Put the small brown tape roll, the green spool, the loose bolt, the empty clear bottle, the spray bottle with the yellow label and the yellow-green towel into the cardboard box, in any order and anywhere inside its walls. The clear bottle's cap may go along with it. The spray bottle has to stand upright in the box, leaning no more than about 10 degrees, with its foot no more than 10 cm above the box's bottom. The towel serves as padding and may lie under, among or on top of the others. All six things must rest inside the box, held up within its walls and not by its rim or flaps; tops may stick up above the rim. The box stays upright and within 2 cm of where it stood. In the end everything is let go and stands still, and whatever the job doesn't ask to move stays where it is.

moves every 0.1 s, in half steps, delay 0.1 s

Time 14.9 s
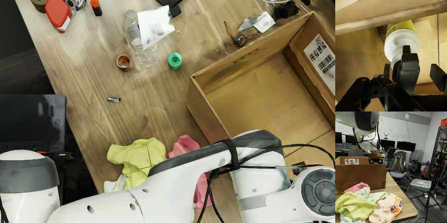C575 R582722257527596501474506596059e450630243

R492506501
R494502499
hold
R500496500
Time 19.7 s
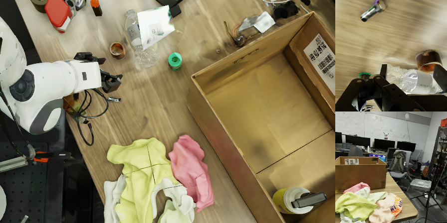C575 R460757351543580542430501571067e409616306

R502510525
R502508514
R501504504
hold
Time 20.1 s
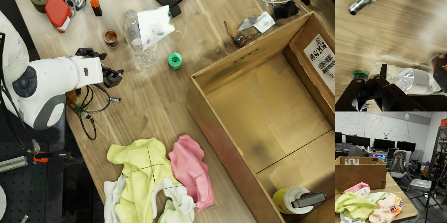C575 R460758355543579543429500570067e409619308

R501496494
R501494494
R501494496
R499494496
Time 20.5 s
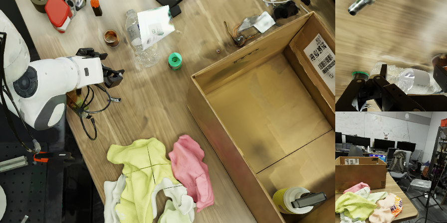C575 R461759355543579543429500571067e409619309

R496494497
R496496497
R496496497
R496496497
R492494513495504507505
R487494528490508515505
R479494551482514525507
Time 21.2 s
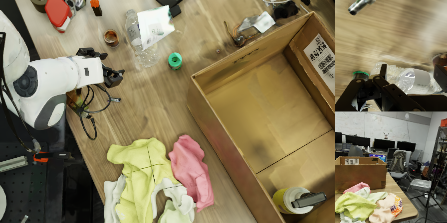C575 R461759355543580542430500571070e408618309

R476490575477518531500
R475486589474522534506
R472484595474524536500
R475490591472524538507
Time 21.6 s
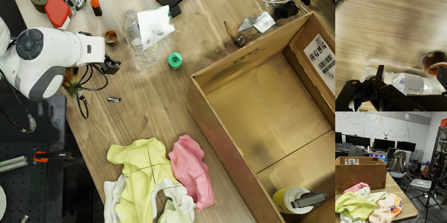C575 R458758362536588531436499577075e401613307

R480498588472524538500
R492518574475520530505
R502538561480516523500
R516570541486510514500
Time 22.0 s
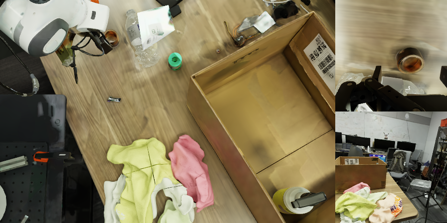C575 R452755376519597514447498585083e391611308

R524598526491506507500
R526596516493502503500
R522584512
R520560515
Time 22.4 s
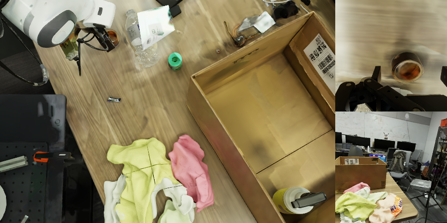C575 R452762379516598509449500586084e392616313

R517540517
R516528517
R514520514
R512518512
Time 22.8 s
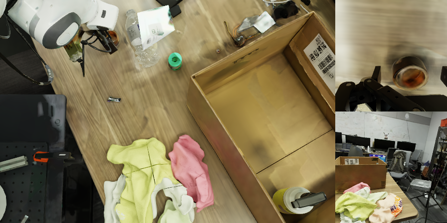C575 R453768380516598508449501586084e394621316

R510518512
R511520510
R509520510
R511518508
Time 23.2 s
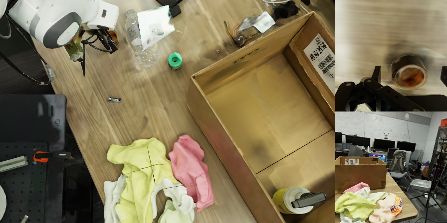C575 R454768380515599508450501586084e394621316

R509514506
R505508505
hold
hold
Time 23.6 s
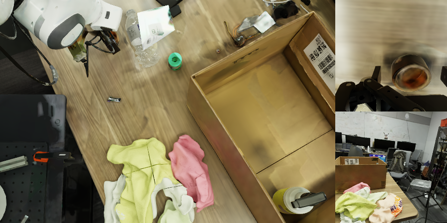C575 R455771381515599508450500587084e396623317

R498496500
R498496498
R499496496
R499496496
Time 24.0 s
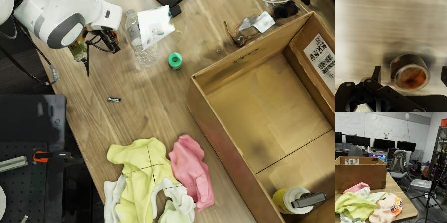C575 R455771381515599509449500586084e396623317

R499496496
R499496496
R499496496
R499496496
R497494495500500500492
R497494495500500500492
R497494495500500500460
R497494493500500500460
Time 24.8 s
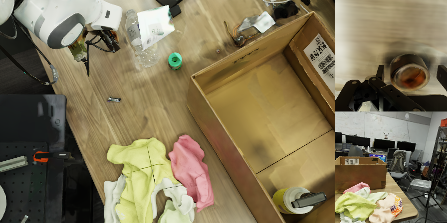C575 R455771382515598509449500586074e396623317

R497494493500500500460
R497496493500500500460
R499498496500500500460
R498498498500500500460
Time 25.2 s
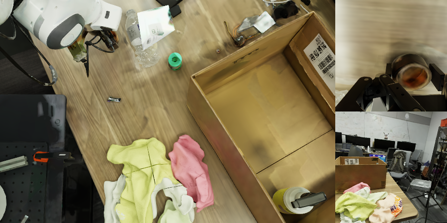C575 R455770381515599509449500586054e396623317

R500500500500500500460
R500500502
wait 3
R496472499
R490444496
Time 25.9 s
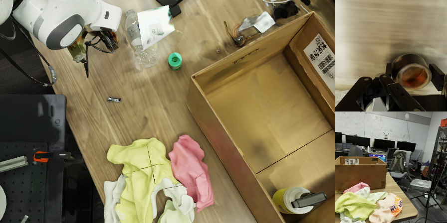C575 R455770381515599509449500586054e396622316

R490396488
R485358477
R497334455493492503490
R510322437491482507490
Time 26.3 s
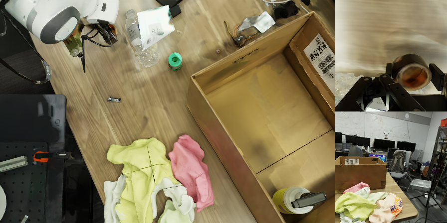C575 R455757381517598511448499586054e393614311

R538330417489470508490
R560342402487460508490
R580356393487454508490
R593366391485450508490
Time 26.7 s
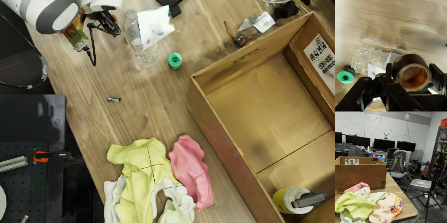C575 R460735375513599510439500579054e391601297

R598372394485448506490
R601372401485448506490
R608374406485448504490
R614376407485448504490
